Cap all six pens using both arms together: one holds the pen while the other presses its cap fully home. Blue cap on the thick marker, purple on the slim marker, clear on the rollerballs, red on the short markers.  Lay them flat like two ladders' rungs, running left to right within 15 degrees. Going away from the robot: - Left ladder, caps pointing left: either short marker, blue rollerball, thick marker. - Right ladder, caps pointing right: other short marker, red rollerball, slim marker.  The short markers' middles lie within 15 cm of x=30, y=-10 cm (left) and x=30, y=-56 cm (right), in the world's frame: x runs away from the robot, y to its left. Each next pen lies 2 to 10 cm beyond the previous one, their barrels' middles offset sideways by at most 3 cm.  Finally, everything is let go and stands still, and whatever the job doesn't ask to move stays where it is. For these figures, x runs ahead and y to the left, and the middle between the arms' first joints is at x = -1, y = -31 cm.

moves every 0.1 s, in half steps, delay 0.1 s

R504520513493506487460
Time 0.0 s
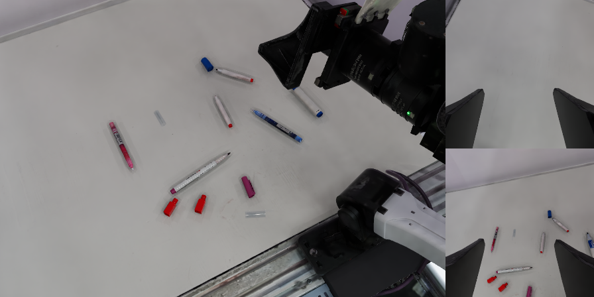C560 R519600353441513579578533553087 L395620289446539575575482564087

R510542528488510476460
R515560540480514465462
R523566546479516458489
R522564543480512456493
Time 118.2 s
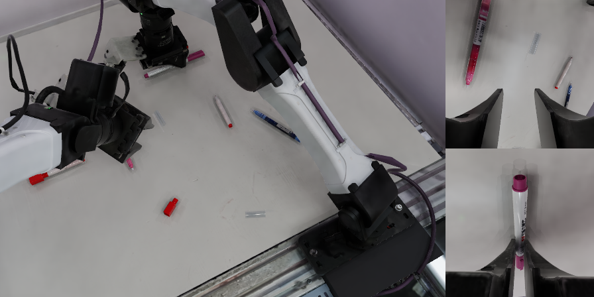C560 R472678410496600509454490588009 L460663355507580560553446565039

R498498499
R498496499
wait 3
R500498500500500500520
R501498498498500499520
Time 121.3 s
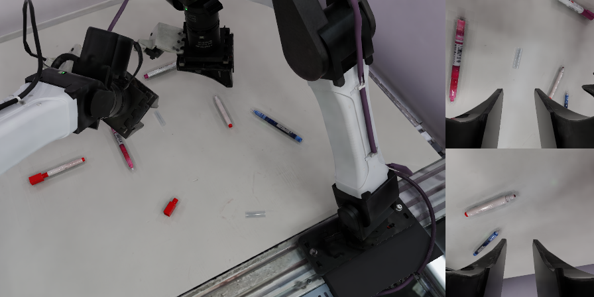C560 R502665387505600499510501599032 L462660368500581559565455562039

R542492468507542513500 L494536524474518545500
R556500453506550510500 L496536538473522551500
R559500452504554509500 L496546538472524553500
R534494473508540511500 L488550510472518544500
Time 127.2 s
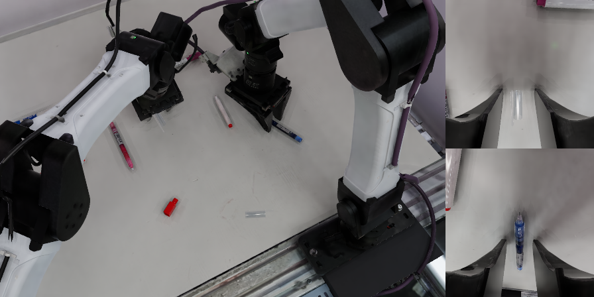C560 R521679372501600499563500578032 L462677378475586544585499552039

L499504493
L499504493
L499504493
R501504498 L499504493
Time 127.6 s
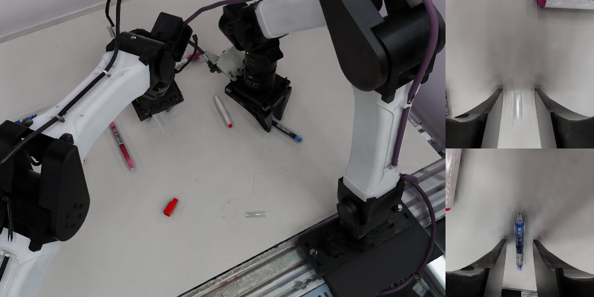C560 R521679372501600499563500578032 L462677378475586544585499552039

L499504493
L498504495
L500504496
L500504496
R501504498 L500502496
R501504498
R501504498
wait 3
R501504498500502500468 L501502498498502499462
R501504498500502500468 L501502498498502499462
R500504496497502501479 L499502497500502500474
R498504495497500501492 L496502503501500498487
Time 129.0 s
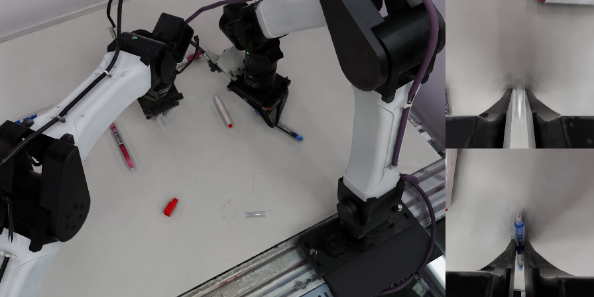C560 R521679373502600500563499577009 L463677377475587543586499552015

R498504495497500501492 L498502504501500498487
R498504495497500501492 L498502504500500500487
R498504495 L498502504
R498504495 L498502504
R498504495 L498502504
R498504495 L500502504
R498504495 L500502504
R498504495 L501502503
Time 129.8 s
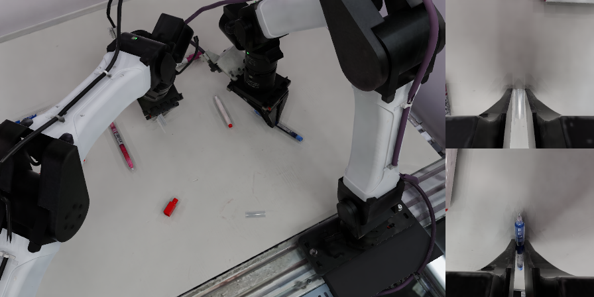C560 R521679373502600500563499577009 L462677376475587542586500551015

R498504495 L503502508
R498504495 L503502511
R498504495 L502502510
R498504495 L502502510
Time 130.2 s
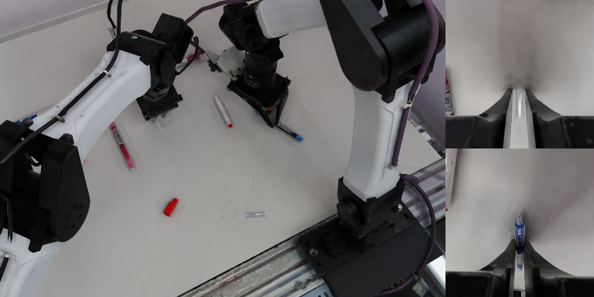C560 R521679373502600500563499577009 L462677376475587541586501551015

R498504495 L503502508
R498504495 L503502508
R498504495 L501502507
R498504495 L501502507
R498504495 L503502508
R498504495 L503502504
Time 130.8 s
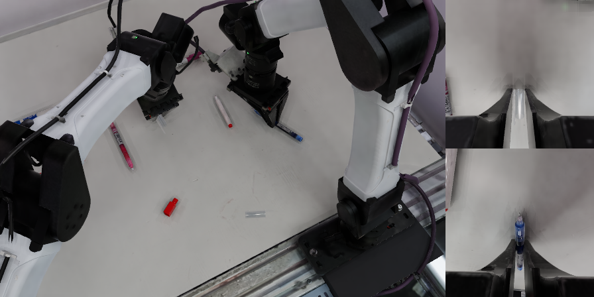C560 R521679373502600500563499577009 L463677377475587542586500551015

R498504495
R498504495
R498472495 L497470501503500499490
R498440495 L497438501
R487410477495502513492 L498406499505500498490
R469384468496502525492 L499378497505500498490
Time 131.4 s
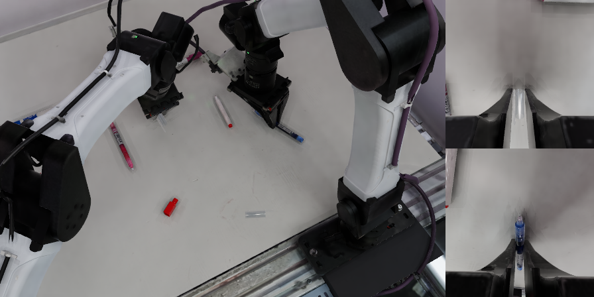C560 R522677371502600497564501577009 L463674378476586544586498551015

R452388450495500536492 L488384476509492496490
R440404437490494540492 L474398455511484492490
R442432434488492536492 L466426439506480492490
R437454422481488533492 L466406453524472483490
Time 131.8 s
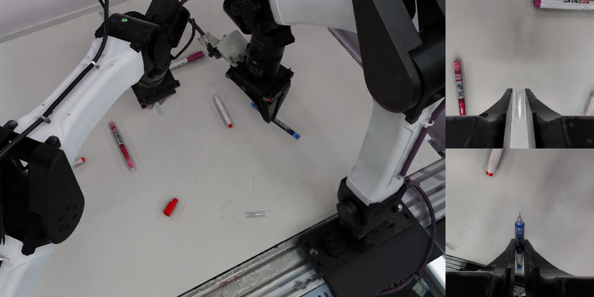C560 R516665365486599495563513576009 L460668371474588540584501554015

R434464414478484534492 L472390472543468478490
R442470420480486530492 L467402472542468477490
R441472419475484530492 L462412473544464476490
R436470419474484532492 L460424477547462475490
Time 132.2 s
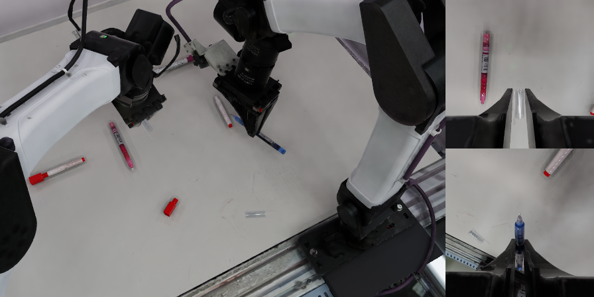C560 R508663355475596483556528578009 L457661364476585547577487562015

R443472427476486528492 L459442474541466478490
R440476421473484526492 L459446467541464478490
R435478421468484526492 L461442471544464476490
R441480431472484524492 L462448473541466478490
